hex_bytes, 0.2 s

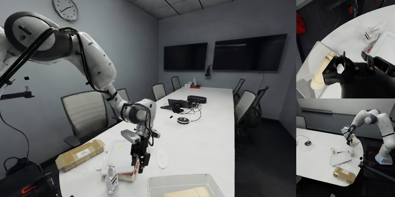R -67 500 476, -21 91 -35, -58 17 79, 67. Camera 662, -1 28 96, 100 2 0

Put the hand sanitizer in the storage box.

82E95C7D688F9536C83C1
